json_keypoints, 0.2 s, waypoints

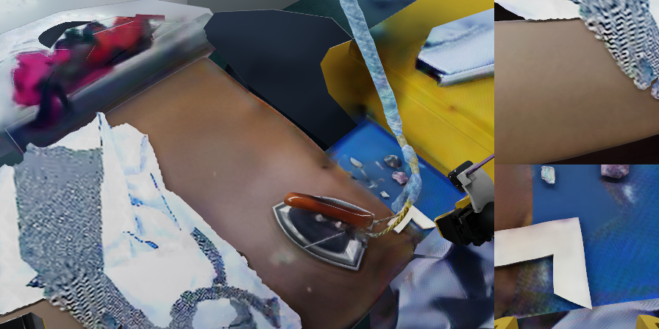R 307 -447 78, 62 14 -78, 23 -97 1, 48. L 272 277 306, 47 -1 -88, 0 -100 1, 93. Camera 76 50 805, 53 -21 -82, -36 -93 0
{"right": {"points": [232.8, -463.6, 171.3, 299.0, -414.2, 77.8, 314.7, -480.7, 78.7]}, "left": {"points": [215.6, 278.0, 412.5, 271.7, 220.2, 307.1, 271.8, 333.2, 305.8]}}

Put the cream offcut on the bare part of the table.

{"right": {"points": [234.7, -461.8, 156.6, 302.1, -407.2, 67.1, 320.1, -472.4, 66.4]}}
